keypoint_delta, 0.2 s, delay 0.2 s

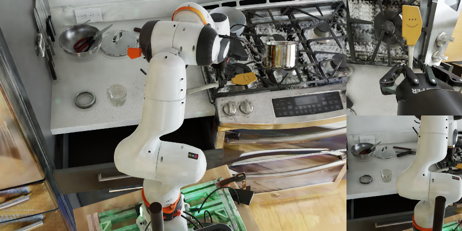R 193 1315 1221, 11 99 1, 24 -1 -97, 43. Camera 1381, 0 78 62, 100 0 0

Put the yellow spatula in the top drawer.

R501506505505500498501501507
